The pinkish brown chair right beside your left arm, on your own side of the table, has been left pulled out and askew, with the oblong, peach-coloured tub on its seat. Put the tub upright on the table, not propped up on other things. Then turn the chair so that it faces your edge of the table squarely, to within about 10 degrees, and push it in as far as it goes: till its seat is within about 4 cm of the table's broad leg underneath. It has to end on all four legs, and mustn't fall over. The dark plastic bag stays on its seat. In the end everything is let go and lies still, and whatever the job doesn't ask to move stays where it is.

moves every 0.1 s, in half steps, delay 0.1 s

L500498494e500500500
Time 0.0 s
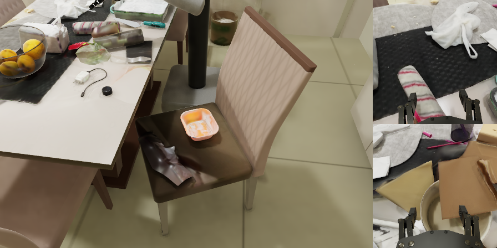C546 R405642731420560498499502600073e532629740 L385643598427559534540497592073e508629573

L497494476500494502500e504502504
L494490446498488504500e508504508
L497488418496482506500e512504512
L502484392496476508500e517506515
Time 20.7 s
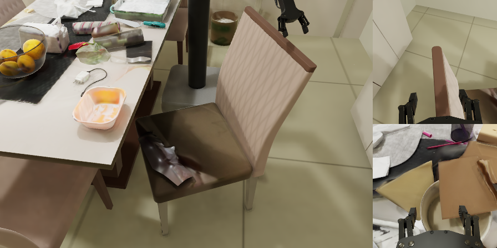C546 R405642731420560498499502600073e532629740 L593620473524560423405500470070e565605597

L498530496502500500495e502496508
L496528496502500500495e504496504
L500524496
L498530498
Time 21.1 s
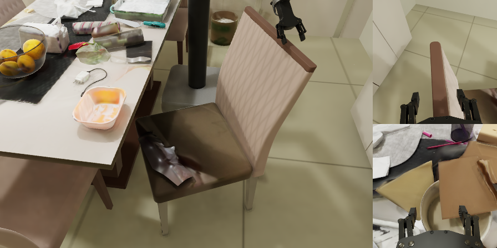C546 R405642731420560498499502600073e532629740 L593626472524560424405500470063e565605598

L498520498
L496518498500500500495
L498518498500500500495
L496522498
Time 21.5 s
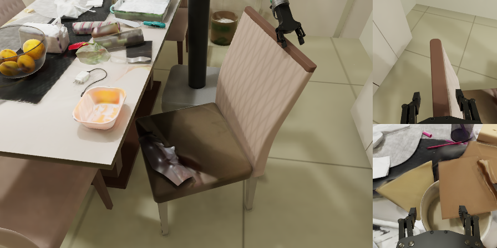C546 R405642731420560498499502600072e532629740 L593629472524560423405500470059e564606598

L498520498
L496520498
L496516498
L496512498500500500460
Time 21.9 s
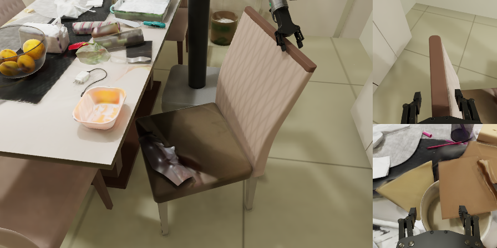C546 R405642731420560498499502600072e532629740 L593631471524560424405500470058e564606598

L496506500500500500460
L496506500502500500460
L502504502502500500472
L502504502502500500475
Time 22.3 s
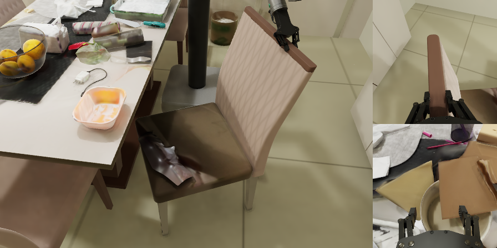C546 R405642731420560498499502600072e532629740 L592632471524560423405500470025e564606598

L502504502500500500476
L502504502500500500477
L502504502502500500477
hold
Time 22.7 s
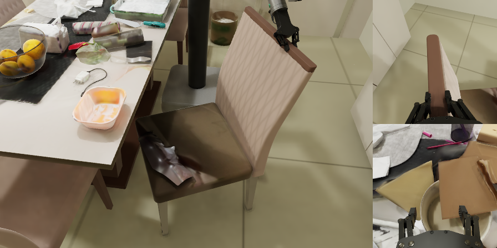C546 R405642731420560498499502600072e532629740 L592632471524560423404500471023e564606598

hold
hold
hold
L489500480500504500490
L479500459500508500490
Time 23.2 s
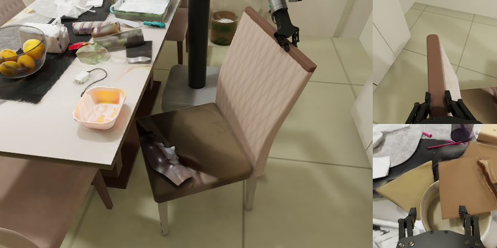C546 R405642731420560498499502600072e532629740 L593632471524560424404500471023e564606596

L468500441500512500490
L454502436498514502490
L442504434498516504490
L434506432500520504490
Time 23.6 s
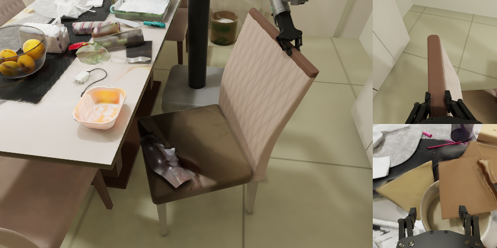C546 R405642731420560498499502600072e532629740 L592631461522559423403503474023e564602589

L426506430500522506490
L420506433500522506490
L418506435500520506490
L416504435500522506490
